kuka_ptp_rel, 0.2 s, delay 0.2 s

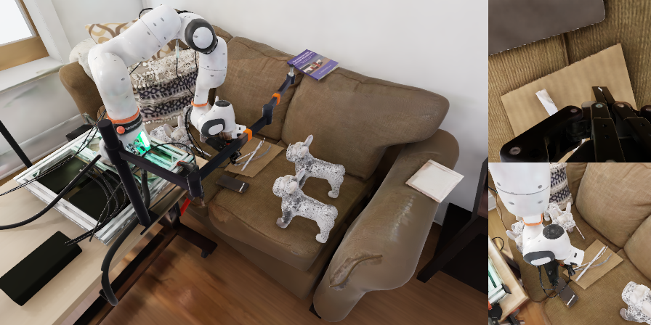R joints -28 62 -8 -130 -7 197 -12, 333 -272 68, 1 -12 -99, 23 97 -12, 3. Camera -531 -898 1138, 59 38 -71, 55 -84 0

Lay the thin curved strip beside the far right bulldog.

PTP_REL {A1 -0.03, A2 0.22, A3 0.03, A4 0.15, A5 0.04, A6 0.07, A7 -0.04}
GRIP(0.1)
